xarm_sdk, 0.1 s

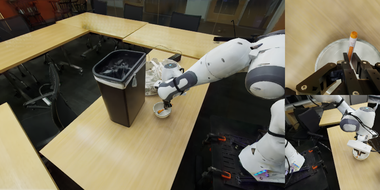R 514 -230 67, -4 -2 -100, -49 87 0, 9. Camera 484 431 822, 21 -68 -70, -96 -28 -2
arm.set_servo_cartesian([513.7, -230.0, 67.3, 179.8, -2.4, -150.8])
arm.set_gripper_position(95)

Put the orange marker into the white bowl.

arm.set_servo_cartesian([513.3, -229.3, 67.2, 179.8, -2.5, -150.8])
arm.set_gripper_position(36)
